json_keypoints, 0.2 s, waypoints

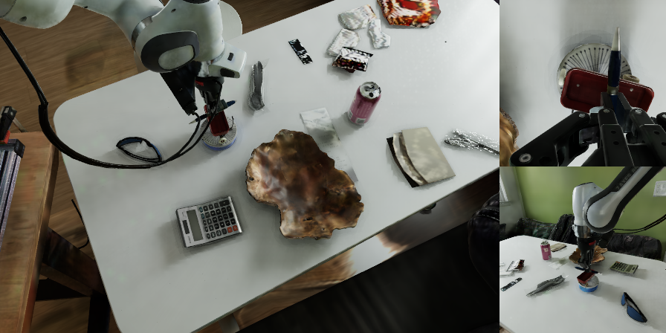R 600 258 107, 0 -4 -100, -44 90 -4, 10. Camera 648 -308 897, 4 45 -89, 100 -8 0
{"arm": {"points": [599.1, 262.6, 227.3, 606.2, 243.9, 108.0, 592.8, 271.2, 106.9]}}

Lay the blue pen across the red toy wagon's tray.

{"arm": {"points": [605.1, 265.1, 213.9, 611.4, 251.2, 94.4, 602.4, 269.5, 93.5]}}
